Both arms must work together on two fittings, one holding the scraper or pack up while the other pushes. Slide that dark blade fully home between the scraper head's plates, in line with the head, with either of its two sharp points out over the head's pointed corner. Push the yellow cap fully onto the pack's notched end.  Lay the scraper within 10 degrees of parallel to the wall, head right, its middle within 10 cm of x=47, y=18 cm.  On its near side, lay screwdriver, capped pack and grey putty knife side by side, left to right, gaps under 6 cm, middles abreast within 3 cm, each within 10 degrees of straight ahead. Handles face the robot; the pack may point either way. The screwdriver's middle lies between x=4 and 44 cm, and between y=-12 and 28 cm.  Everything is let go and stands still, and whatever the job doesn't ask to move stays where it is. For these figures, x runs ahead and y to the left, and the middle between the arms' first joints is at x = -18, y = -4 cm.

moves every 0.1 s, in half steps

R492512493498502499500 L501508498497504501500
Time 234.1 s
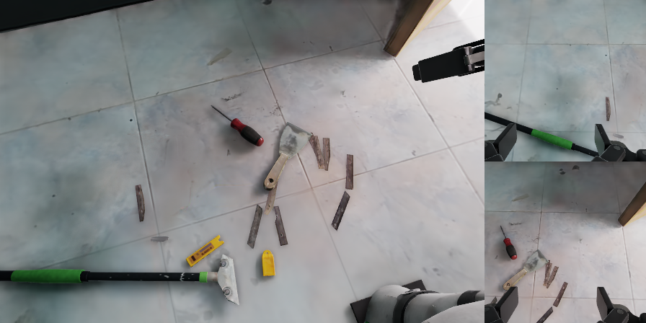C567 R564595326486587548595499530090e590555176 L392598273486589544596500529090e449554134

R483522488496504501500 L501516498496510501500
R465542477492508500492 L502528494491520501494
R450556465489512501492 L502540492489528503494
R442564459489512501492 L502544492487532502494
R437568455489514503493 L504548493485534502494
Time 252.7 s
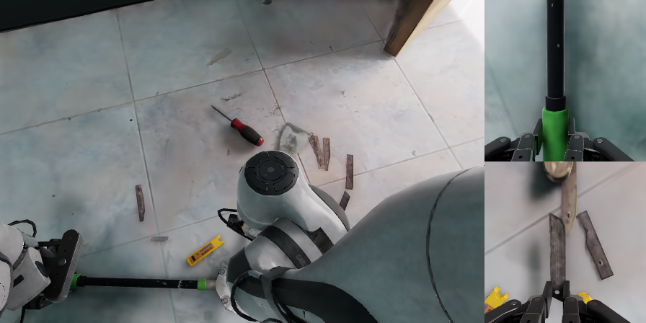C567 R502685282499600495598500478017e558529241 L396689256504599484498484401031e416529202

R515452591515462511490 L500396534509492497490
R514462588508460513490 L503392549510490501490
R512470583504460514490 L507400569508488507490
R508474580502462515490 L510412581507488513490
R495478561500470513490 L503430570503490516490
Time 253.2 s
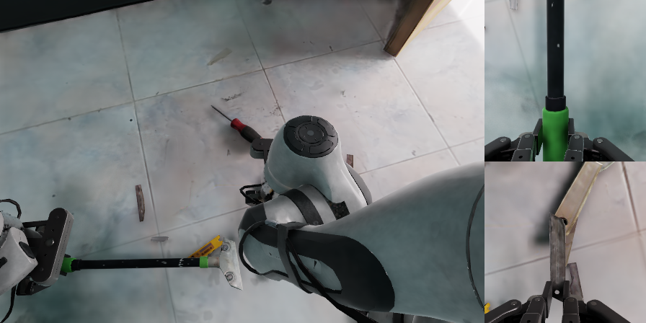C567 R510681297494600499600506501017e560528237 L399675265505599488502488401031e412529185

R490480558500470515490 L506438575501488517490
R486480557500468515490 L508440580499488516490
R483480555498472514490 L510444576500488515490
R483480562497472516490 L510442583498486514490
R483480568497470516490 L508442587497484516490
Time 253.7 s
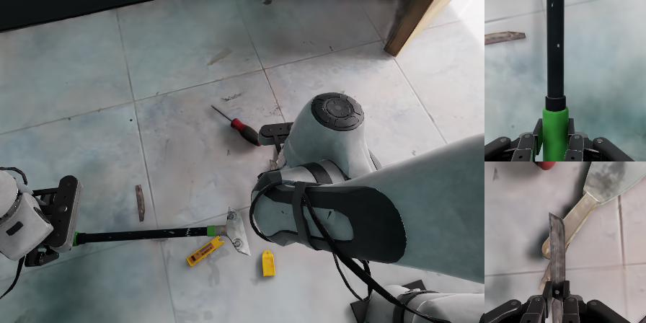C567 R516680305490599499598510519017e562528240 L403667276499600490508490401031e414529188

R481482565497472516490 L506448582497486516490
R484482570495470515490 L508446587497486518490
R487484574495470517490 L510444589497486518490
R488484572495472515490 L510448583497486516490
R492484577497472516490 L510444587499486516490
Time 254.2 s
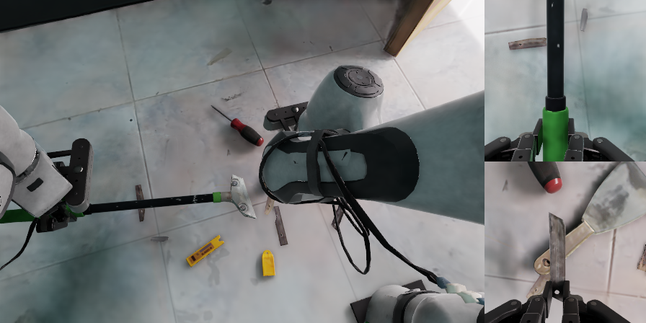C567 R519679314484599496592516535017e564528246 L406660290492599490515491402031e418528196

R494484580497470516490 L512442590498484518490
R494484573498472514490 L510446581497484516490
R496484578498470514490 L513444586497484516490
R501484582498468514490 L515442591499484516490
R503484578496470511490 L513446584499486516490
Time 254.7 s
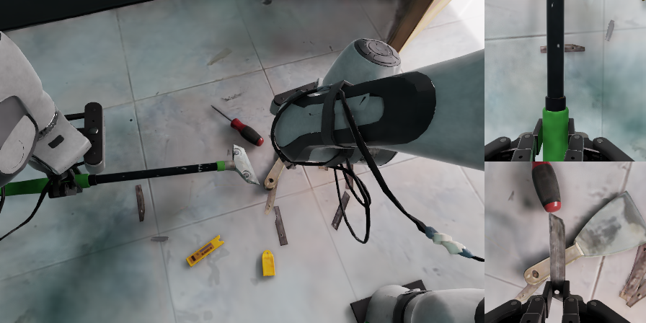C567 R522677323478597493584522550017e567529252 L409653303486598490522493403031e424528205

R508486587498466512490 L519446586499486516490
R514486597498462514490 L523446587498486514490
R512486600498462514490 L527452580498486512490
R512488602498466512490 L530458572499488510490
R505492583499476510490 L521468553500490508490
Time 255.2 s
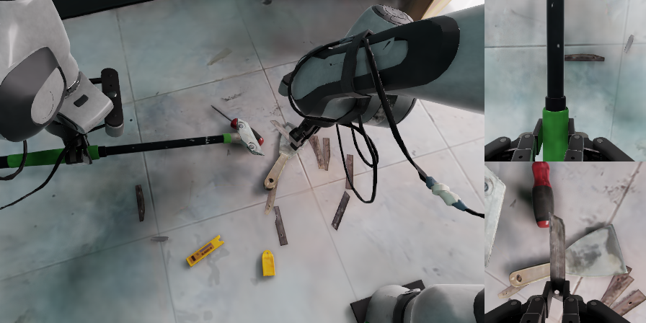C567 R526675335473596488571528565017e571531261 L414647315480597489527495404031e430529214

R491494575498482506490 L522476543498492506490
R484496564499486504490 L523478534499494504490
R482494557499488502490 L520478529499494504490
R486494552500492500490 L521476527499494504490
R490494545498494499490 L519476525499494504490
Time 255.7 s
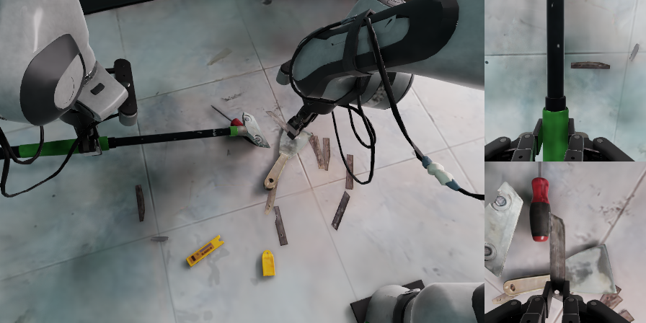C567 R524675341471595486566530569017e573533267 L418647320479597489527495404031e433531218

R491494541 L519476525499494504490
R492494539 L517478524499494502490
R494494538 L514478521499494502490
R497496535 L514478521499494502490
R499496531 L514478521499494504490
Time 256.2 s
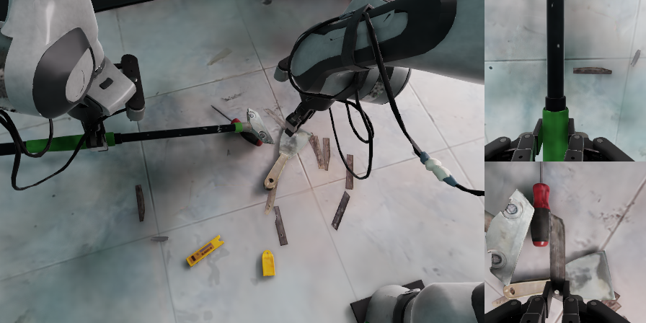C567 R523675342471595486565531570017e573533269 L421647322479597489527495404031e435531220

R499496529 L515478519499494504490
R499496529 L512478516499494504490
R499494529 L508478515499494502490
R498496527 L505478512499494502490
R496498520 L503476511499494502490
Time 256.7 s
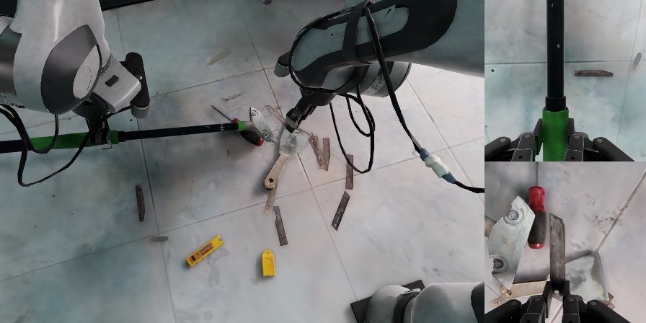C567 R523675345472595485565530570017e573534271 L422647323479597489527495404031e436532221

R494500511 L501476509499494502490
R495500503 L501476509499494502490
L501480509499494502490
R501498496 L502488507
R503496497 L501496504
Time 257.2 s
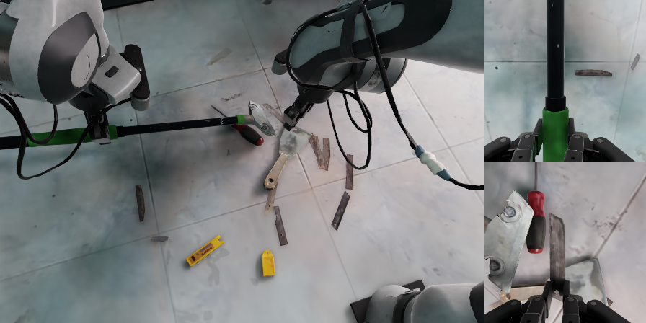C567 R522675346472595484565531570017e573535273 L423644324479597488530495405031e436532221

R505496497
R505496497 L496504499
R505496497 L496504499
R505496497
R503496497
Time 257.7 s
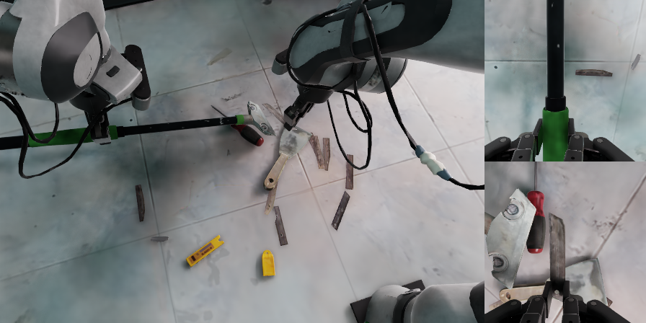C567 R522675346472595484565531570017e573535273 L422645324478597488530495405031e437532222

R503496497
R503496497
R503496497
R503498497
R504498495
R504500495
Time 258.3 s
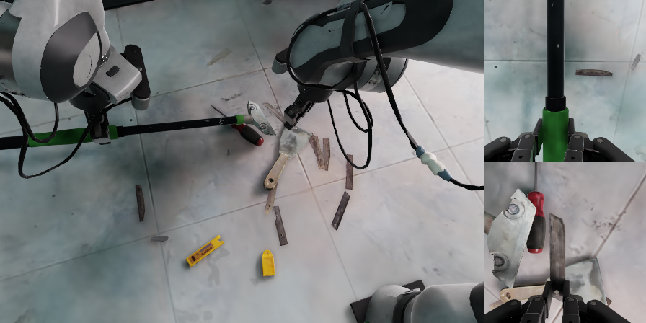C567 R522674347472595485565530570017e573535272 L422645324478597488530495405031e436532222

R504502495
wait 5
R499498502
R497498501
R494496500501500498490
R492494500
R488492498502500494490
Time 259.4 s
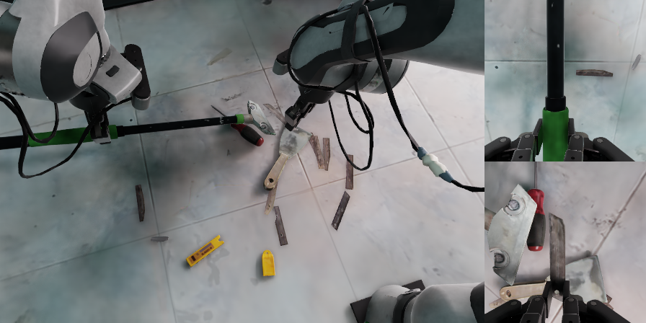C567 R523674346473595485565530570017e573534271 L423645325478597488530495405031e436532222

R485490495502500494490
R483490495500498494490
R483492493
R487494494
R490496497
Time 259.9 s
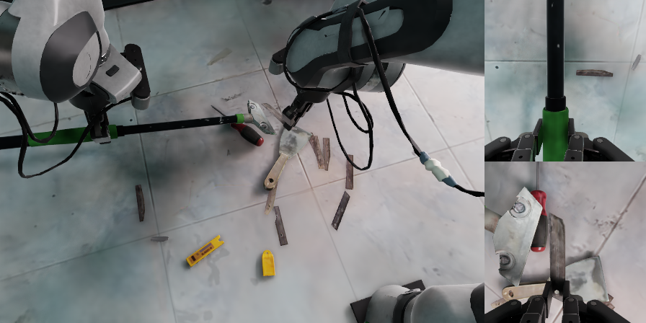C567 R522673346475596485566528570017e572534270 L423645325478597488530495405031e436532222

R492498498
R492498498
R492498498
R492498498
R492498500
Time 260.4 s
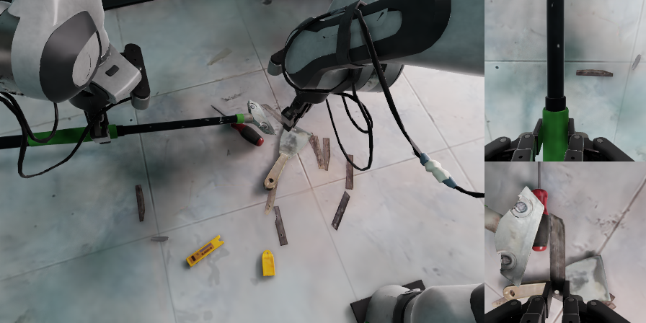C567 R521673345476596485566528570017e572534270 L423644325478597488530495405031e436532222

R495498503
R497498503
R499498504
R501500504
hold
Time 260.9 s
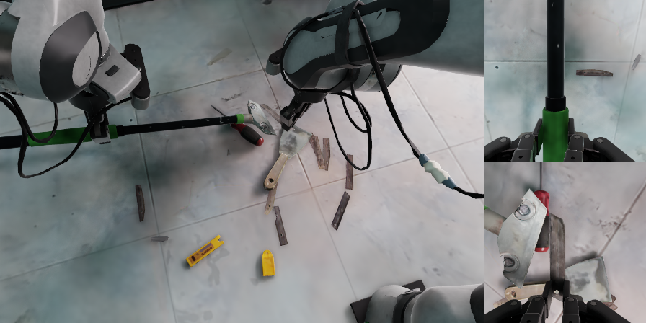C567 R521673345476596485566528570017e572534270 L422645325478597488530495405031e436532222

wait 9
R497500501
R492500498
R489498496
R485496495
R487496496
R489496496
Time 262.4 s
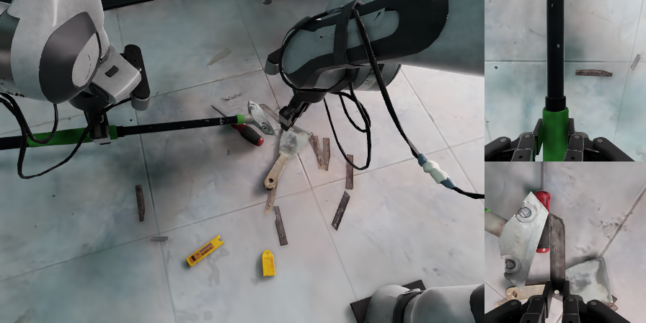C567 R520672345476596485565528570017e572534270 L423645324478597488530495405031e436532221

R492498498
R492498498
R494498498
R494498498
R496498499
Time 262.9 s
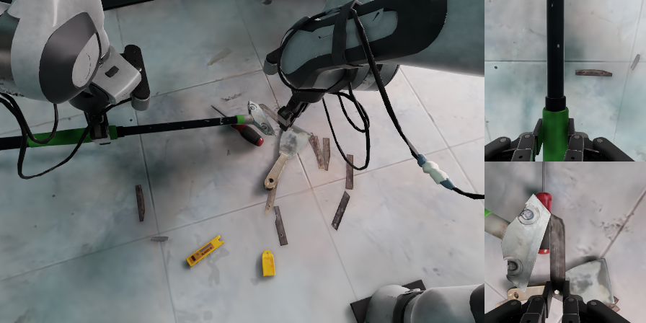C567 R519672345476596485566528570017e572534270 L423645324478597488530495405031e436532221

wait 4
R498500499
R496498499
R494498498
R492498500
R490496499
R488496498
R488496498499500502490
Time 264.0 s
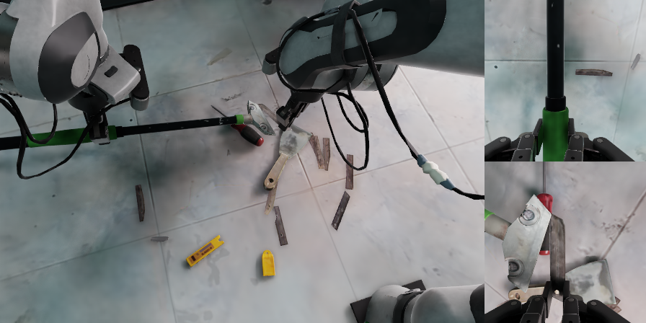C567 R519672345476596485566528570017e571534270 L422645324479597488530495405031e436532221

R486496498
R486496498
R486496498
R488496498
R488496498
R488496498
R488496498
R488498498 L504500501
R490498497 L506500502
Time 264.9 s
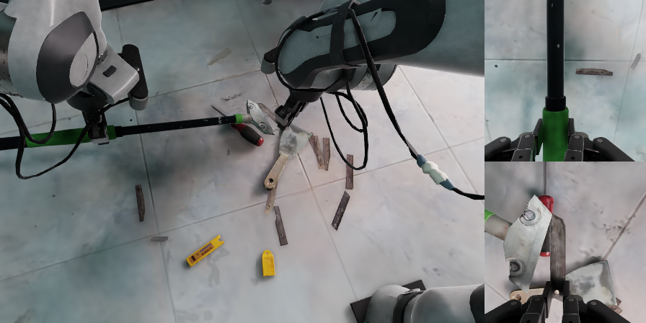C567 R518672345476596485566528570017e571534270 L422645324479597488531495405031e436532221

R490498497 L506500502
R492500498 L506500500
R492500498 L506500500
R492500498 L506500502
R492500498 L506500500
R492500498 L506500500
R496500499 L506500500
L504500499
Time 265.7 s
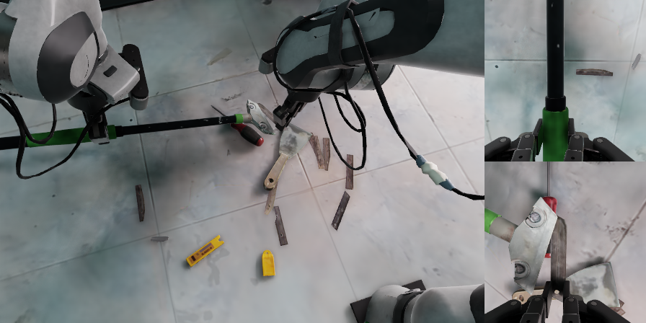C567 R517671344475596484566528570017e571534270 L422645324479597488530495405031e436532221

L504500499
R502502501 L504500499
R504502501 L504500499
R506502502 L504500499
R506502502 L504500499
R506502502500498500514
R506502502
R505502504
R507502504500500500496
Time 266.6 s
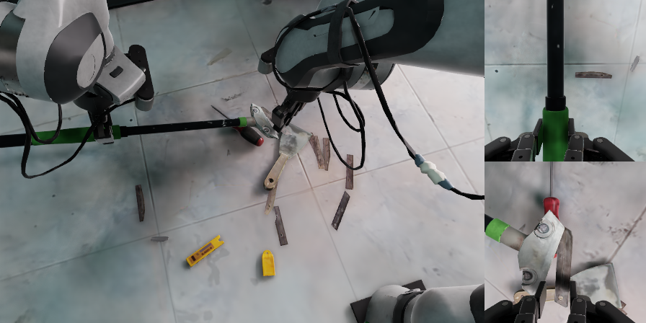C567 R516671344475595484565529570031e571534270 L425645325478597488528495404031e437532221

R511502504500502500492 L486500498
R515504505498502499493 L475500499
R517496505501502498506 L475500499
R519488506 L480500498
R517478507501502498506 L488500498
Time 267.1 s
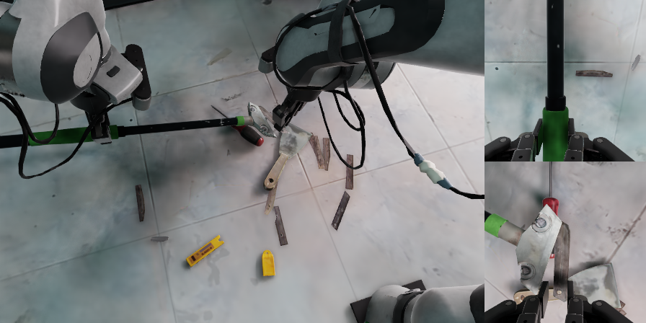C567 R516671344475595484565529570025e571534270 L423645324478597488530495405031e436532221

R515468507501500498505 L496500499
R507466504501500498529
R501468503501500498526
R494476500501502498540
R485484495501502498540
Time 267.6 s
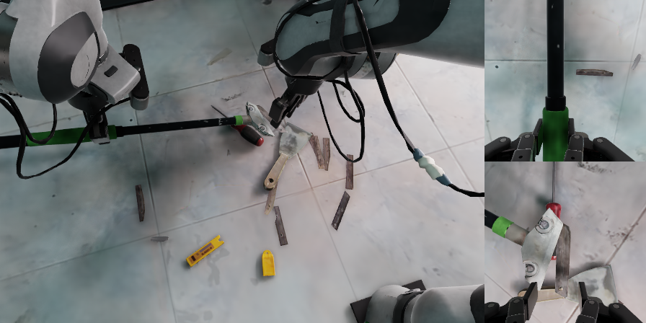C567 R515667346474595483565530570057e571533269 L422645324478597488530495405031e436532221

R482490492501502498538
R482496490501504496526
R484506491501504496514
R486514491503506497500
R488526492503506497500
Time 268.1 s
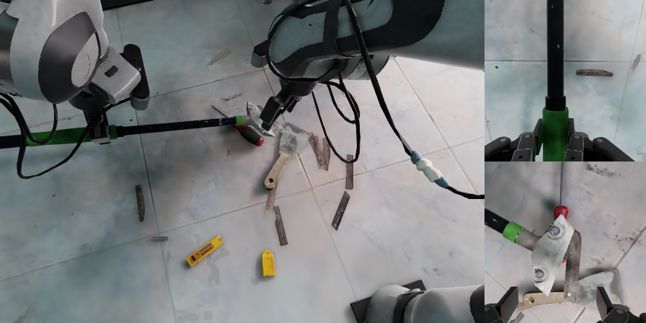C567 R512667345474595483563530571090e571534269 L422645324478597488530495405031e436532221

R488538492505506497500
R492538493504506499500
R494538492503506499500
R495534494503506497500
R495530494505506497500
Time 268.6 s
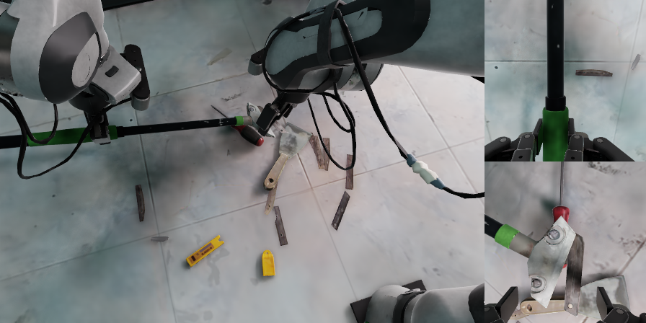C567 R510672344473595483564530571090e570535272 L423645324478597488530495405031e436532221

R495528494505506497500
R497524495505504497500
R498524493503504497500
R497524495503504497500
R497522495505504497500
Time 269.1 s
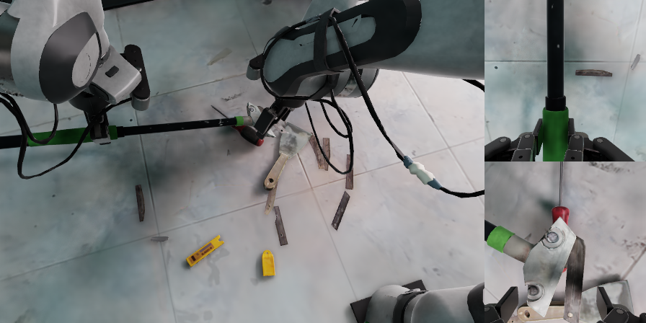C567 R509675343473595484564530571090e570536274 L423645324478597488530495405031e436532221

R499518496505504497500
R502514494504504495500
R502510494504504495500
R503508497504504495500
R503506497504504495500
